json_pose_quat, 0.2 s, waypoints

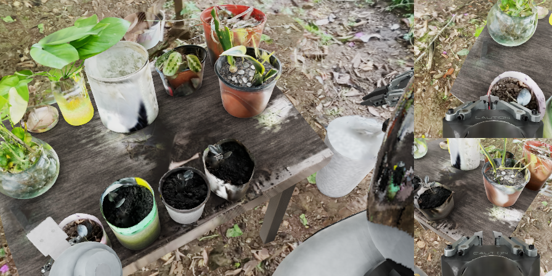R 394 -345 253, 52 42 -74, 63 -77 0, 18. L 363 385 113, 54 29 -79, 48 -88 1, 4. Camera 5 201 863, 56 -22 -80, -37 -93 0
{"right": {"position": [0.394, -0.345, 0.253], "rotation": [0.120, -0.878, -0.314, -0.341], "gripper": 0.018}, "left": {"position": [0.363, 0.385, 0.113], "rotation": [0.077, -0.917, -0.233, -0.314], "gripper": 0.004}}

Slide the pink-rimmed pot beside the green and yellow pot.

{"right": {"rotation": [0.120, -0.878, -0.314, -0.342]}, "left": {"position": [0.362, 0.385, 0.114], "gripper": 0.018}}
